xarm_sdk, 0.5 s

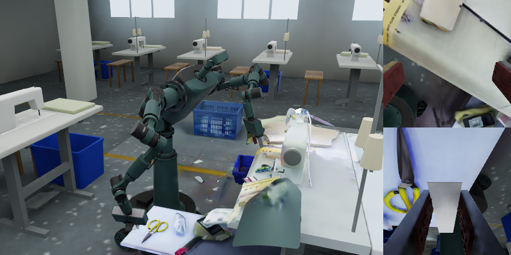R 264 -592 -189, -14 45 -88, -96 -28 0, 19. L 648 27 90, 30 9 -95, 67 -73 14, 70. Base. Head 5 60. Camera 1149 -1645 806, -45 82 -34, 88 48 0
right.set_servo_cartesian([263.6, -591.5, -188.8, 179.7, 28.3, -73.7])
right.set_gripper_position(183)
left.set_servo_cartesian([648.3, 27.4, 89.5, 171.6, -16.5, 44.8])
left.set_gripper_position(688)
base.move(0.0, 0.0, 0.0)
head.move(5.1, 60.0)

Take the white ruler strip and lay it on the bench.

right.set_servo_cartesian([263.7, -591.5, -188.8, 179.8, 28.3, -73.6])
right.set_gripper_position(58)
left.set_servo_cartesian([714.7, 72.3, 77.3, 178.3, -26.8, 26.5])
left.set_gripper_position(693)
head.move(5.0, 60.0)
